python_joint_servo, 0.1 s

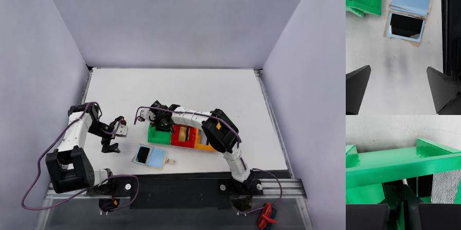R joints 51 126 92 -31 3 -30, 325 62 24, 30 31 -90, 95 -21 25, 0. L joints 11 76 56 -82 42 109, 183 252 137, -3 -68 -74, -100 5 0, 90. Camera -169 17 957, 52 -1 -86, 0 -100 1
right.servo_j([0.888, 2.205, 1.612, -0.540, 0.047, -0.517])
right.gripper.move(0.000)
left.servo_j([0.196, 1.328, 0.971, -1.436, 0.727, 1.897])
left.gripper.move(0.090)

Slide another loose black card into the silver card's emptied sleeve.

right.servo_j([0.888, 2.213, 1.609, -0.525, 0.048, -0.520])
left.gripper.move(0.089)
